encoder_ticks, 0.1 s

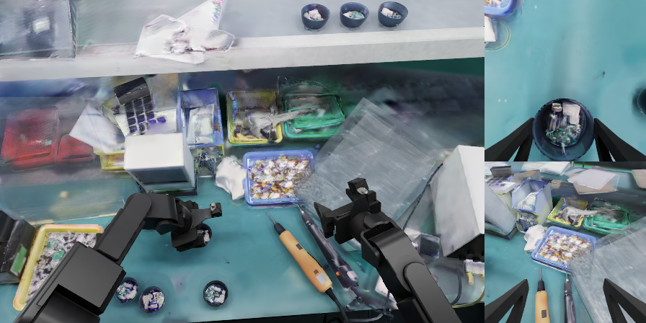R joints -1 27 14 -103 -27 2 34, 444 -210 246, 83 30 -47, 35 -94 0, 79. L joints 35 -16 -41 52 10 -58 -39, 452 100 80, 5 -38 -93, -99 -15 0, 61. Camera 111 13 940, 54 -4 -84, -7 -100 0
2039,2354,2209,875,1744,2067,2440,79,2450,1865,1577,2644,2159,1384,1606,61

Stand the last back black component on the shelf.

2039,2354,2209,875,1744,2067,2440,80,2394,1924,1604,2694,2178,1473,1539,47
